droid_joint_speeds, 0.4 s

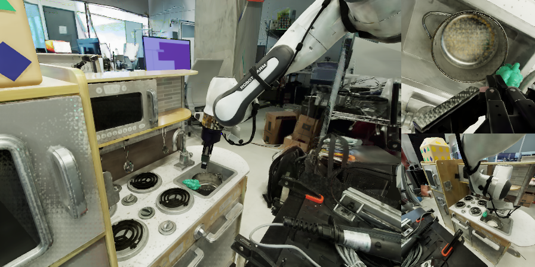R joints -40 66 29 -89 -39 150 -24, 672 -145 148, 11 8 -99, -51 86 2, 2. Camera 241 396 549, 60 -71 -36, -75 -66 3

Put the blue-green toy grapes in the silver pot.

[0.00, 0.00, 0.03, -0.09, 0.09, 0.10, 0.41, 0.33]
